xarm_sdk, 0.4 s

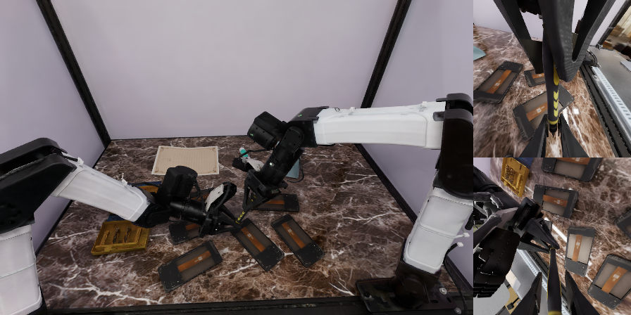R 201 -68 153, -15 51 -85, 51 -70 -51, 31. L 190 -27 89, -15 -90 -41, -97 7 22, 12. Camera -183 1 622, 77 -7 -63, -10 -99 -1
right.set_servo_cartesian([200.7, -68.0, 153.5, -149.1, -9.1, 30.8])
right.set_gripper_position(279)
left.set_servo_cartesian([190.2, -27.3, 88.7, 152.2, -62.5, -69.0])
left.set_gripper_position(107)

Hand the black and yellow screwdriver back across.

right.set_servo_cartesian([199.9, -67.5, 153.9, -148.8, -8.9, 30.9])
right.set_gripper_position(235)
left.set_servo_cartesian([190.0, -27.3, 88.8, 152.2, -62.5, -69.0])
left.set_gripper_position(0)
